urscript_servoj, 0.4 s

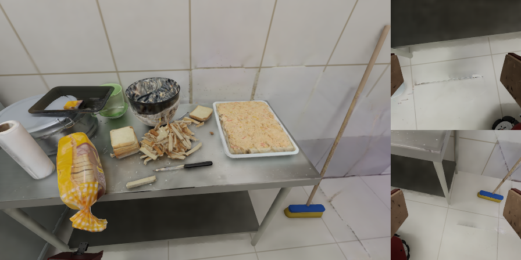R joints 100 20 -90 -104 111 29 -7, 500 -558 141, 65 21 -73, 30 -95 0, 74. L joints 64 90 -74 -76 9 52 -18, 496 405 -276, 48 2 -88, -2 -100 -3, 74. Base. Camera 272 -2 570, 75 0 -66, 0 -100 0
servoj([1.7391, 0.3502, -1.5709, -1.8219, 1.9396, 0.5066, -0.1138]) # right
rq_move(0) # right
servoj([1.1114, 1.5663, -1.2973, -1.3267, 0.1646, 0.9088, -0.3194]) # left
rq_move(1) # left
set_base([0.000, 0.000, 0.0000])

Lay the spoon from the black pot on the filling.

servoj([1.6790, 0.7032, -1.5928, -1.9200, 2.2749, 0.4190, -0.1011]) # right
